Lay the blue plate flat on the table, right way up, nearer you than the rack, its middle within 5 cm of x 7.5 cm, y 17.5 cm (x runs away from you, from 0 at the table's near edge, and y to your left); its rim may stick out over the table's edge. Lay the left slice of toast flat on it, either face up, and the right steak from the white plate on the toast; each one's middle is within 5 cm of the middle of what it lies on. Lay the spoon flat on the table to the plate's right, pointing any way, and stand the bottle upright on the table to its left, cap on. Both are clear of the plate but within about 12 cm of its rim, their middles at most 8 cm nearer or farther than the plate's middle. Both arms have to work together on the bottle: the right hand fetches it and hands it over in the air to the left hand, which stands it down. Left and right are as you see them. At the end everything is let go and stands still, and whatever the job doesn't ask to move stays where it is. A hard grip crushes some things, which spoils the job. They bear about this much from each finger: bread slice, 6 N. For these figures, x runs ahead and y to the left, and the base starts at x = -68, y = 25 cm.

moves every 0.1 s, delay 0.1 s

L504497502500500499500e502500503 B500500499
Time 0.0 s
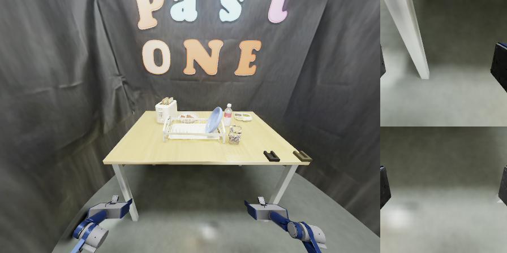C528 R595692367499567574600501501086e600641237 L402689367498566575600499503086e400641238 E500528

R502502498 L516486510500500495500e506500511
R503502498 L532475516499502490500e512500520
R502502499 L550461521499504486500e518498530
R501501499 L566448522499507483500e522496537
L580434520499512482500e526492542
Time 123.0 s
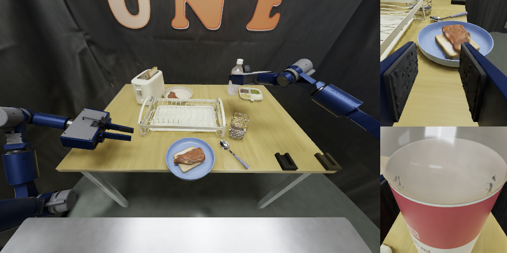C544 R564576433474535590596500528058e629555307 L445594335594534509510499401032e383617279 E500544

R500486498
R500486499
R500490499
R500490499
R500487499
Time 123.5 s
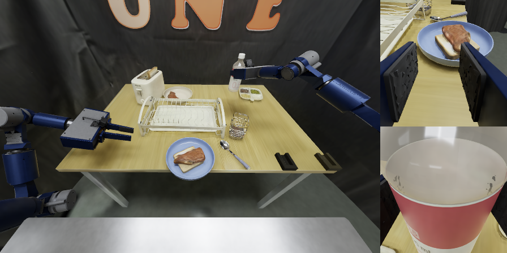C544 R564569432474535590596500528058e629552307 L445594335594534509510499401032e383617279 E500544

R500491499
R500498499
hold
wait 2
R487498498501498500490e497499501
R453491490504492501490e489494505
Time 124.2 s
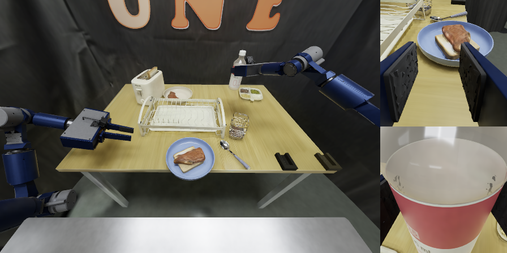C544 R563566432473534590596499528058e628550307 L445594335594534509510499401032e383617280 E500544

R410485476507485502490e479487508
R375484456509477503490e469481510
R355489431508471503490e463475510
R352502406506467501490e457471507
R418505440503480499490e475483503
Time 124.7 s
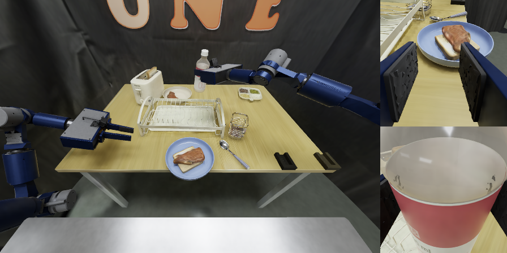C544 R505561406439522576578499563058e615542311 L445594335594534509510499401032e383617279 E500544

R428515430501480498490e474483501
R407533392498470497490e461473499
R415546377496467494490e457471496
R448549395495474492490e464476494
R472543419496481492490e473482494
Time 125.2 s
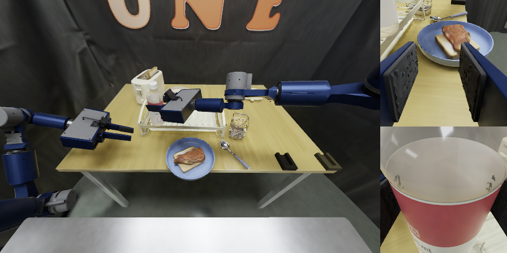C544 R459580349410530532534499594058e596529310 L445594335594534509510499401032e383617279 E500544

R488526453497489495490e484489495
R496509484499495498490e494496498
R500501498
hold
hold
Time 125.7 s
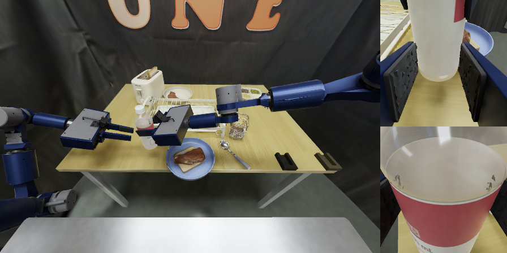C544 R457586337409535522524501597058e590525308 L445594335594534509510499401032e383617279 E500544

hold
L503501501500500500540
L506502501500501499540
L510504501500501499529
L512505502500500500514
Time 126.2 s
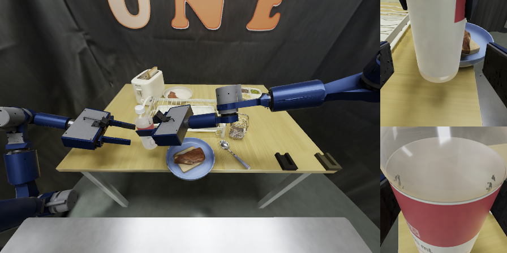C544 R457586337409535522524501597058e590525308 L447594335594534509510499400078e383618280 E500544

L512505502
L508503501
L508503501
L510503501
L510503501
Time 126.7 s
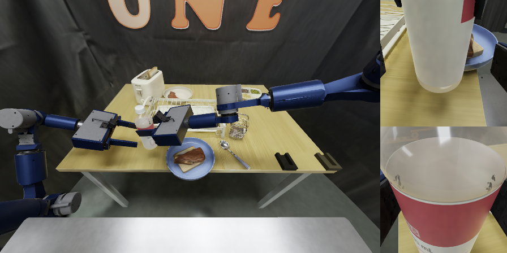C544 R457586337409535522524501597058e590525308 L452597336594534509510499401086e387619279 E500544

L509504501
L508503501
L506502501
L506502501
L506502500
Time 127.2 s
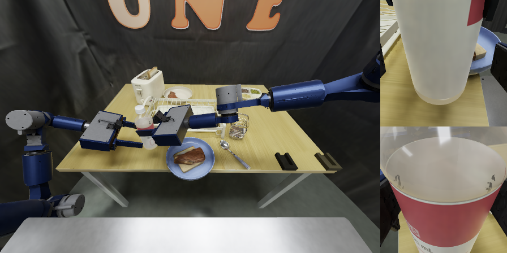C544 R457586337409535522524501597058e590525308 L456598337594534509510499401086e390620279 E500544

L505502500
L505502501
L505501501
L504501500
L504502500
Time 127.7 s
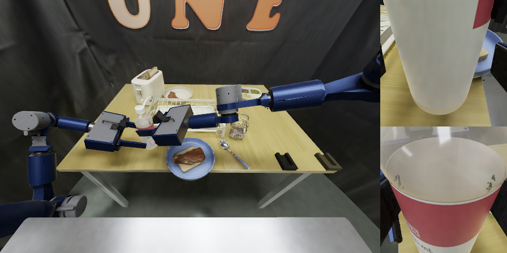C544 R457586337409535522524501597058e590525308 L459599337594534509510499400086e391621279 E500544

L504502501
L504501500
L504501500
L502501500
L502501500
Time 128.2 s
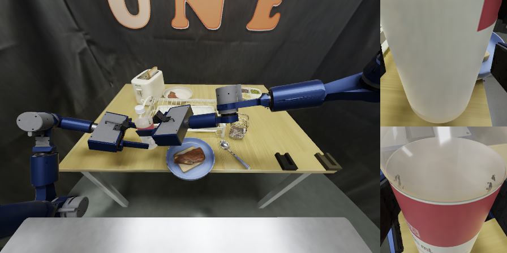C544 R457586337409535522524501597058e590525308 L461600337594534509510499400086e393622279 E500544

L503501501
L504501501
L504501500
L503501500
hold
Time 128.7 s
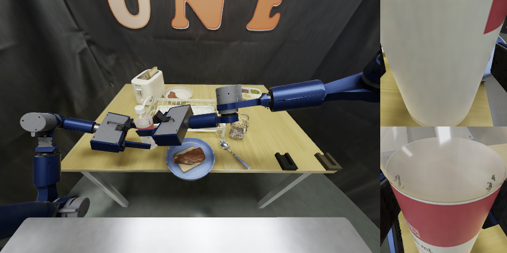C544 R457586337409535522524501597058e590525308 L463601337594534509510499400086e393622279 E500544

hold
L500500500501500500493
L500500500501500500493
L501500500500500500485
L501500500500500500485
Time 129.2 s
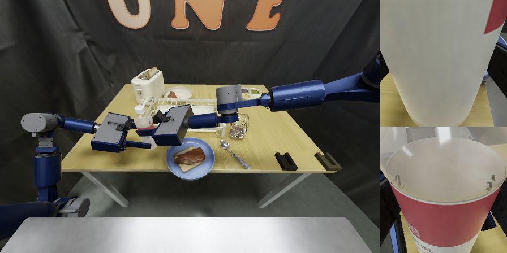C544 R457586337409535522524501597058e590525308 L463601337594534509510499400072e394622278 E500544

L500500500500500500485
L500500500500500500485
L500500500500500500488
L500500500500500500490
L500500500500500500492
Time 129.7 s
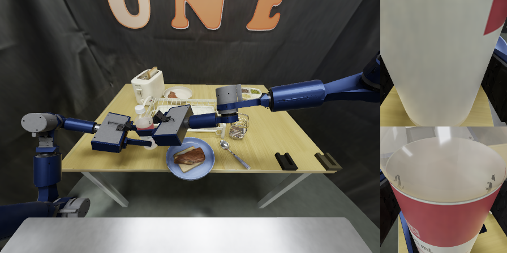C544 R457586337409535522524501597058e590525308 L463601337594534509510499400058e394622278 E500544

L500500500500500500493
L500500500500500500493
hold
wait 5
R500500500500500500529
R500500500501500500529
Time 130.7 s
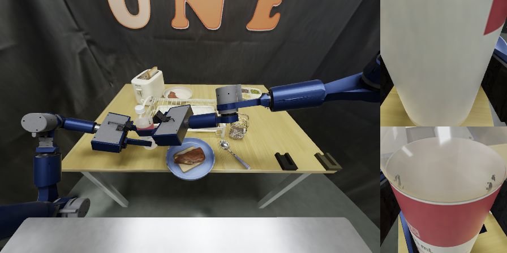C544 R457586337409535522524501597075e590525309 L463601337594534509510499400058e394622278 E500544

R500500500500501500511
hold
hold
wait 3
R505498499 L500503500
R511496497 L499506500
